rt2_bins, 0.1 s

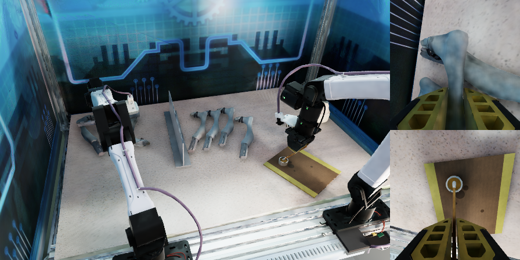R 233 -213 96, 8 3 -100, 38 -92 0, 3. L 633 344 38, 53 -37 -76, -85 -18 -50, 17. Camera -428 303 751, 77 -20 -60, -24 -97 1

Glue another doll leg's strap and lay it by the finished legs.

0 126 127 132 129 124 129 255 123 125 135 128 130 127 255
